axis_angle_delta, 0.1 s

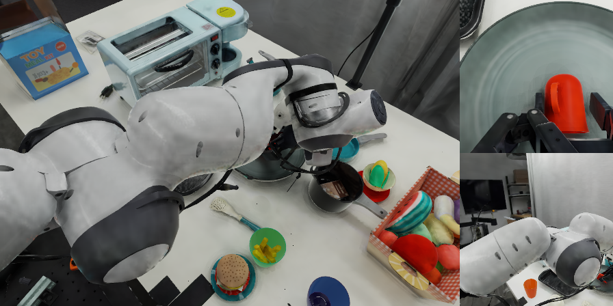R 729 -5 30, -13 60 -79, 97 23 1, 54. Camera 305 -293 688, 41 42 -81, 71 -70 0

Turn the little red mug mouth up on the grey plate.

position: 0.3 -0.6 -0.3; rotation: -0.14 0.44 -0.89 1.7; gripper: 1.4
